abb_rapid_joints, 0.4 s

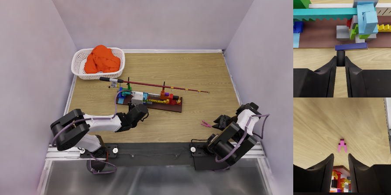R joints -48 62 33 -62 -9 72, 130 -358 52, 10 11 -99, -87 50 -3, 28. L joints -60 78 27 9 -42 -31, 242 91 63, 86 -14 -49, -16 -99 1, 16. Camera -183 49 938, 49 -1 -87, -1 -100 1
T_ROB_R: MoveAbsJ [-48.2,62.4,33.4,-61.6,-8.7,71.8], vmax, fine, tool0;
T_ROB_R: g_MoveTo 27.7;
T_ROB_L: MoveAbsJ [-60.0,78.4,27.4,9.2,-42.2,-31.3], vmax, fine, tool0;
T_ROB_L: g_MoveTo 16.4;

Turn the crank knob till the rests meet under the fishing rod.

T_ROB_R: g_MoveTo 28.2;
T_ROB_L: MoveAbsJ [-60.0,73.9,31.6,0.7,-42.4,-31.3], vmax, fine, tool0;
T_ROB_L: g_MoveTo 11.3;
